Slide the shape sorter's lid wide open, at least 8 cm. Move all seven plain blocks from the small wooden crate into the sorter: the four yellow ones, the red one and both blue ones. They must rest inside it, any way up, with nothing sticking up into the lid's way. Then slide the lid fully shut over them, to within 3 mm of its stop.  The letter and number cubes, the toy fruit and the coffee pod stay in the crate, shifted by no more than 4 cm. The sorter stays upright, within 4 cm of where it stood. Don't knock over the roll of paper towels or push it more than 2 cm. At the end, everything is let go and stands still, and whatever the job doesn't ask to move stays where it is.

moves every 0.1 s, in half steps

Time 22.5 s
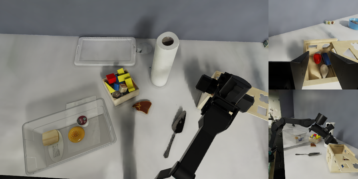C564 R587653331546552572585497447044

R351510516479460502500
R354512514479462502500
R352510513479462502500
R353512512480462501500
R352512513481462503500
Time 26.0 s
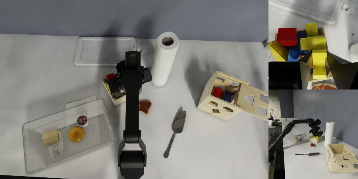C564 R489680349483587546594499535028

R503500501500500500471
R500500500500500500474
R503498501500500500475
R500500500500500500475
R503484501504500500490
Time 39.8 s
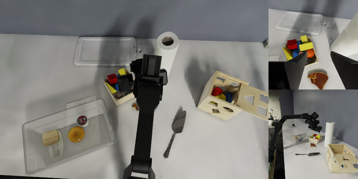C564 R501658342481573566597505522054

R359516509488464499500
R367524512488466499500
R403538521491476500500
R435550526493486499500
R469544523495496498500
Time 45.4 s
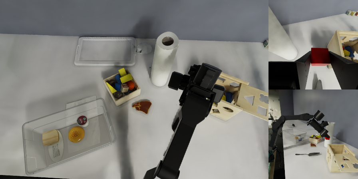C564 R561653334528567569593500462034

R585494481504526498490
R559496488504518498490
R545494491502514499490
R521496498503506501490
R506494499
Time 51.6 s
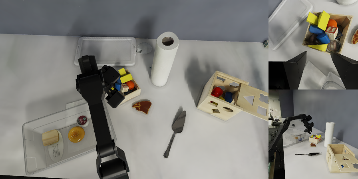C564 R468670335508588547573527437055

hold
hold
hold
R502514508500504504526
R501528515499506507526
R504540521496506506514
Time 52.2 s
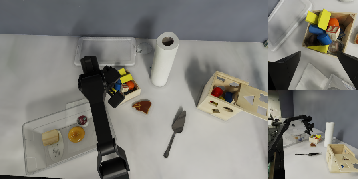C564 R468674337507588546570529435083

R504542521496504505500
R505534518
R503528514
R504516507
R499508503
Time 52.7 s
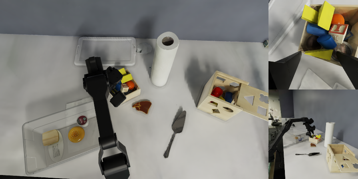C564 R469681340506589545569529434081

hold
hold
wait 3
R502500499499500498460
R500502500499500498460
R501500502500500500460
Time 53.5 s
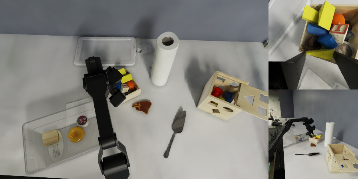C564 R469681340506589545569528434058

R500500500500500500460
R502500499500500500460
R502500499500500500460
hold
hold
R496484497503500501490
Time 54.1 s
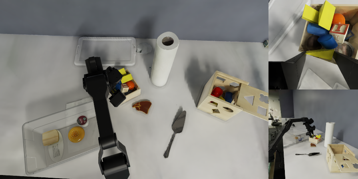C564 R469681340506589545569528434058

R495468498507500501490
R494440496515500503490
R491420496521500505490
R521416496521498501490
R550422497520498494490
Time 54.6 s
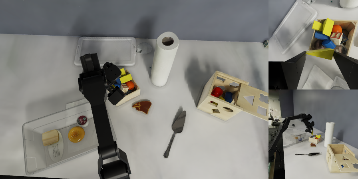C564 R470665340504583556569538439058

R597446493512494485490
R626466492504492478490
R643478490500490473490
R643478490500490473490
R645478489500490473490
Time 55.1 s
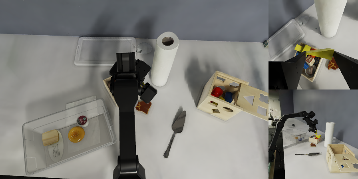C564 R503656337515579560580525446058

R643480490500488473490
R645482489500490473490
R645484489499490471490
R647484488499490471490
R645484489499490471490
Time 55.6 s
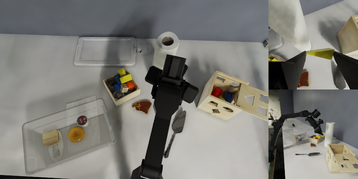C564 R540652334527574561589505454058

R639486492500490473490
R633490493499490476490
R609490494499490480490
R589492495500492482490
R559494497501496488490
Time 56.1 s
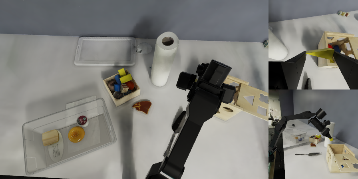C564 R568651332535569563591489461058

R546496497500498491490
R521496501
R506498499
hold
hold
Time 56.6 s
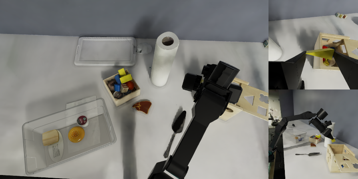C564 R572651332536569563592486462058

hold
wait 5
R517500494502500504490
R528498488507498505490
R555500476513498512490
R576504468517498516490
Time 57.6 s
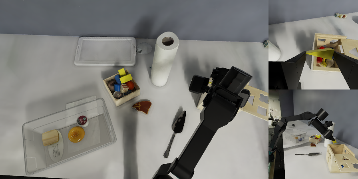C564 R580651329532566568592495462058

R579522475513500516490
R571546490508500516490
R544558507501500511490
R524556512496500509490
R508542512496500505490
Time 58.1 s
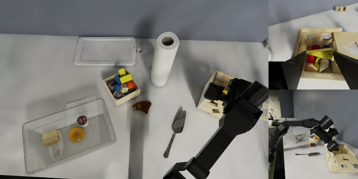C564 R592661327526567570592505461058

R504530507495500503490
R504514503
hold
hold
hold
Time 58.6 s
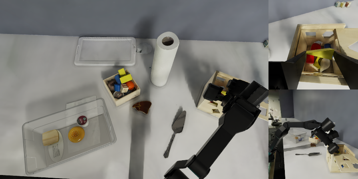C564 R592665328524569568592506461058

R500504500
hold
hold
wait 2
R500500500503500501518
R500498500502500499518
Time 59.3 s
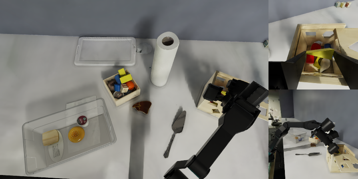C564 R592665328524568569592506461067

R496482497504500498517
R494466492504500495500
R469448489509504500500
R446434487509506504500
R408460495505514522500
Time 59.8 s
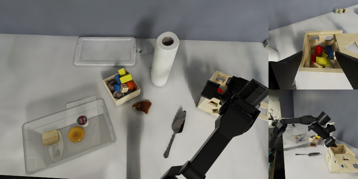C564 R585654326526565571591509459075

R381488500500522536500
R359508505496526545500
R358512503495526547500
R355512502495526547500
R353512503495526547500
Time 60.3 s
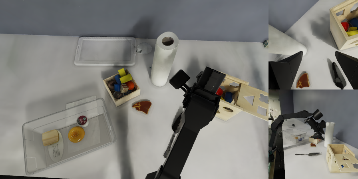C564 R549654327514576564570538440075

R353514503494526550500
R353514503495526547500
R353514503496526549500
R352514506493526548500
R354516505493526548500
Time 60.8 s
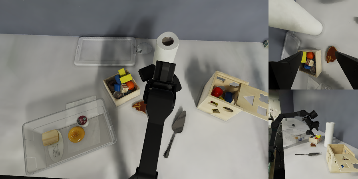C564 R513657328496582558535555424075

R356514504495526547500
R361522506494524546500
R369526508495522543500
R406544519497514529500
R439558526497510517500
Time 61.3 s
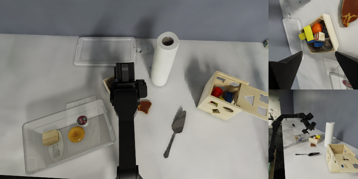C564 R482664331480580556502558418075

R476550523499504507500
R489538517
R498516510
R499510503
hold
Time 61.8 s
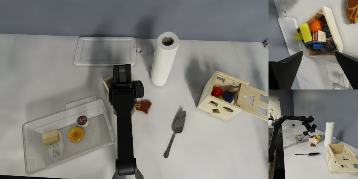C564 R480671334480580556500557418075

hold
hold
hold
R492514506497498499465
R488526515496494497465
R486536521496494497479
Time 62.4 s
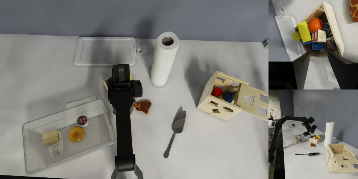C564 R478674336479581554503556417038

R489536523
R491532522
R496528518
R498518510
R499506503
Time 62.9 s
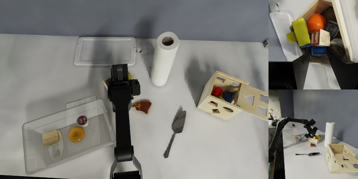C564 R477680340479581554504556417040

hold
hold
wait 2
R500502500499498498460
R500500500499500498460
R498500501500500500473
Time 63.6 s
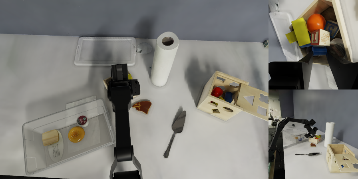C564 R477680340479582554504556417026

R500502500500500500474
R500504500499500498474
R498500501500500500474
hold
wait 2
R501484497
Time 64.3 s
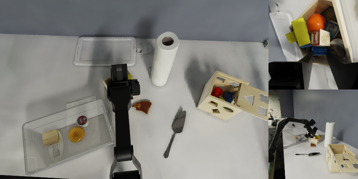C564 R477680340479582554504556417026

R501470493
R502446490
R501430488
R518420491501496493490
R535418493503492487490
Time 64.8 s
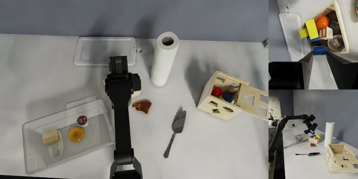C564 R478665338480582554507556417026

R578442494503484471490
R611464493503478458490
R633478493504474451490
R638482493505474448490
R638480493505474448490
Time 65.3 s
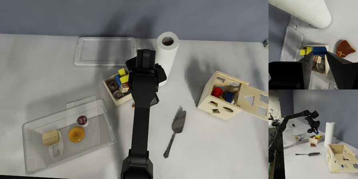C564 R508657336499584554543549425026

R638480493504472446490
R641482491502472447490
R639486492500474448490
R639486492499474449490
R637486491497472450490
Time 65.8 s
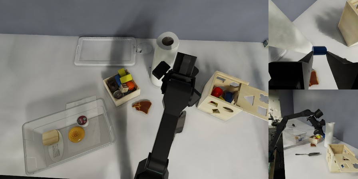C564 R543654334521578558577524441026

R632486491498474452490
R624488493496474453490
R598494495497480463490
R579494496499484471490
R554496500501488479490
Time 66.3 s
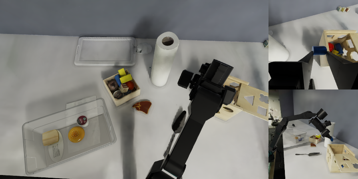C564 R569652333534570563590495456026

R542498499499492485490
R520498499498496492490
R504498500
hold
hold
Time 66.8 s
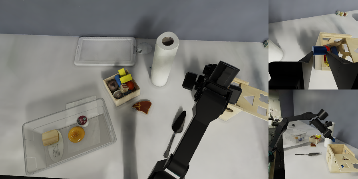C564 R572652333535569563591491459026

hold
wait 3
R512500492503500501490
R523498484504500503490
R547502469506502508490
R563504461507502510490
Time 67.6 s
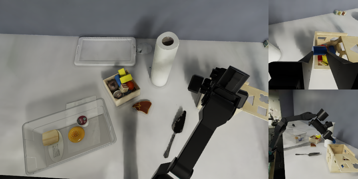C564 R579652328534568565591496458026

R563524474505502511490
R557546493500500509490
R535554507497500508490
R518550513495500507490
R508540512494500505490
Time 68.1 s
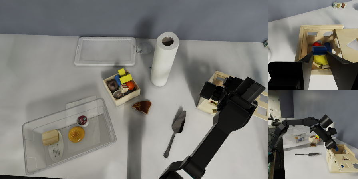C564 R589662327529571564590502457026

R505528509
R504514503
R501504502
hold
hold
